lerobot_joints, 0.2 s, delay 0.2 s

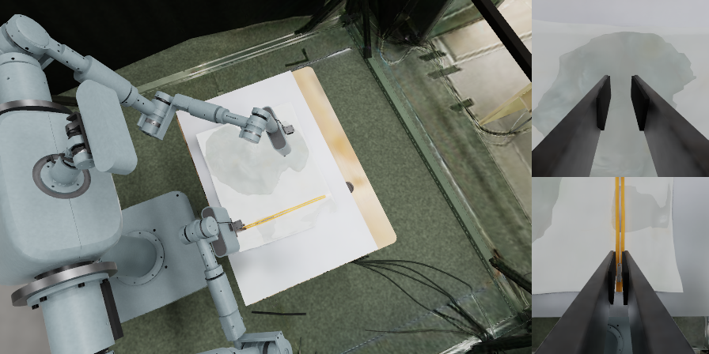R joints -10 76 10 -115 11 102 84, 314 -126 31, 42 0 -91, -2 -100 -1, 7. L joints -160 -104 135 -80 4 95 -45, 584 106 54, 29 0 -96, -2 -100 0, 25. Camera 348 -292 1168, 10 26 -96, 92 -39 -1
{"right_j1.pos": -10.2, "right_j2.pos": 75.9, "right_j3.pos": 9.9, "right_j4.pos": -115.0, "right_j5.pos": 11.4, "right_j6.pos": 102.1, "right_j7.pos": 83.9, "right_grip.pos": 8, "left_j1.pos": -160.4, "left_j2.pos": -103.6, "left_j3.pos": 134.7, "left_j4.pos": -79.6, "left_j5.pos": 4.0, "left_j6.pos": 94.6, "left_j7.pos": -45.0, "left_grip.pos": 29}

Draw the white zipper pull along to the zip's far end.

{"right_j1.pos": -7.5, "right_j2.pos": 75.1, "right_j3.pos": 11.3, "right_j4.pos": -112.1, "right_j5.pos": 14.3, "right_j6.pos": 99.1, "right_j7.pos": 82.5, "right_grip.pos": 0, "left_j1.pos": -160.4, "left_j2.pos": -103.5, "left_j3.pos": 134.7, "left_j4.pos": -79.6, "left_j5.pos": 4.0, "left_j6.pos": 94.5, "left_j7.pos": -45.1, "left_grip.pos": 27}
